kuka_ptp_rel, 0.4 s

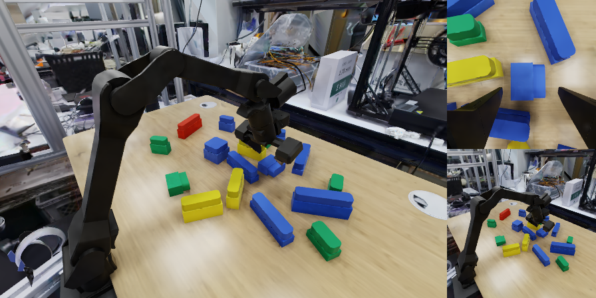R joints 3 117 95 -45 -2 -5, 479 29 63, 38 5 -92, 13 -99 0, 77. Camera 110 -314 414, 44 71 -55, 84 -55 -4

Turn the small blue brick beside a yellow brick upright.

PTP_REL {A1 -0.07, A2 1.92, A3 -1.89, A4 3.83, A5 -0.05, A6 -0.15}
GRIP(77.5)
